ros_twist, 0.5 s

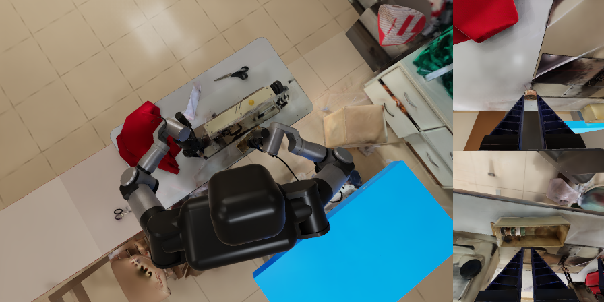R 292 -176 80, 15 9 -98, -52 86 0, 16. L 273 108 24, -33 -21 -92, 49 -87 2, 25. Camera 145 2 1131, 10 -3 -99, -22 -98 1

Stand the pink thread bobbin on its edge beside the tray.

right_twist: {linear: {x: 0.000, y: 0.000, z: 0.000}, angular: {x: 0.00, y: 0.00, z: 0.00}}
right_gripper: {position: 0.016}
left_twist: {linear: {x: -0.025, y: -0.064, z: 0.015}, angular: {x: -0.31, y: -1.15, z: -0.72}}
left_gripper: {position: 0.023}
